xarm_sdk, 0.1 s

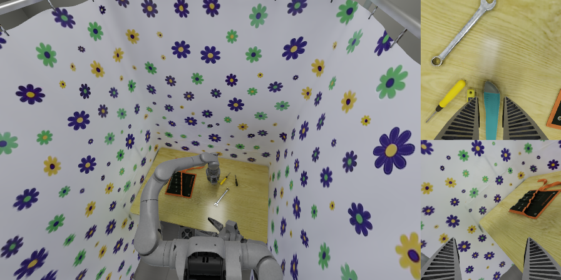R 169 31 184, 40 87 -30, 65 -50 -57, 119. L 524 -20 49, 10 0 -99, -11 99 -1, 44. Camera -62 -25 1293, 62 2 -79, 3 -100 -1
right.set_servo_cartesian([169.1, 31.1, 184.4, -117.4, -49.9, -3.3])
right.set_gripper_position(844)
left.set_servo_cartesian([524.2, -20.2, 49.3, -179.6, 5.7, -173.8])
left.set_gripper_position(310)

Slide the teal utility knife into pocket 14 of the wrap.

right.set_servo_cartesian([169.2, 30.8, 184.3, -117.4, -49.9, -3.3])
left.set_servo_cartesian([523.2, -18.6, 36.3, -180.1, 6.1, -174.2])
left.set_gripper_position(327)
